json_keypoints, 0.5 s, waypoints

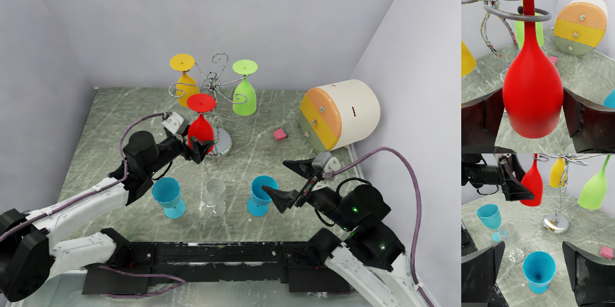R 149 -147 298, 65 76 0, 76 -65 1, 86. L 307 58 247, 71 -70 -2, -70 -71 7, 79. Camera -124 -4 854, 52 -4 -86, -1 -100 4
{"right": {"points": [70.0, -237.2, 298.5, 108.6, -111.9, 297.9, 188.6, -181.2, 298.6]}, "left": {"points": [221.6, 141.8, 249.2, 272.8, 22.5, 249.9, 341.8, 93.2, 243.1]}}

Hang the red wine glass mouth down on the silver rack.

{"right": {"points": [70.0, -237.2, 298.5, 108.2, -111.6, 297.9, 189.0, -181.5, 298.7]}, "left": {"points": [221.9, 135.3, 224.5, 288.3, 31.3, 222.0, 328.6, 73.3, 221.4]}}
